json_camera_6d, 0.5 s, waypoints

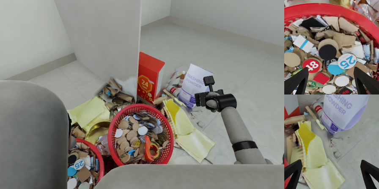R 346 14 765, 14 -7 99, 98 -17 -15, 89. L -412 277 768, 6 68 73, 100 0 -8, 67. Base. Camera 1027, 0 -70 -72
{"right": {"position": [0.346, 0.014, 0.765], "rotation": [-0.176, -0.983, -0.048, 0.975, -0.167, -0.146], "gripper": 0.089}, "left": {"position": [-0.412, 0.277, 0.768], "rotation": [0.058, -0.734, 0.677, 0.997, 0.003, -0.083], "gripper": 0.067}, "base": [0.000, 0.000, 0.000]}

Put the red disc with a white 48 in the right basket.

{"right": {"position": [0.348, 0.011, 0.765], "rotation": [-0.176, -0.983, -0.052, 0.975, -0.167, -0.147], "gripper": 0.088}, "left": {"position": [-0.427, 0.292, 0.780], "rotation": [0.064, -0.682, 0.728, 0.995, -0.015, -0.101], "gripper": 0.069}, "base": [0.000, 0.000, 0.000]}
